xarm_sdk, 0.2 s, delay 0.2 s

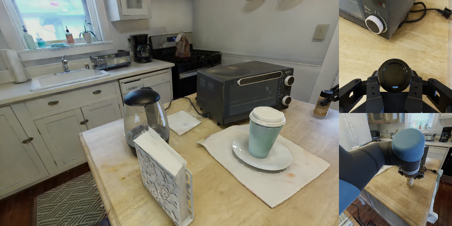R 408 -418 85, 57 11 -82, 18 -98 -1, 43. Camera 310 470 400, 71 -53 -47, -63 -78 -6
arm.set_servo_cartesian([407.6, -418.1, 84.5, -179.6, -35.2, 10.0])
arm.set_gripper_position(426)

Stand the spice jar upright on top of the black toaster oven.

arm.set_servo_cartesian([407.7, -420.2, 89.0, -180.2, -35.2, 10.3])
arm.set_gripper_position(23)
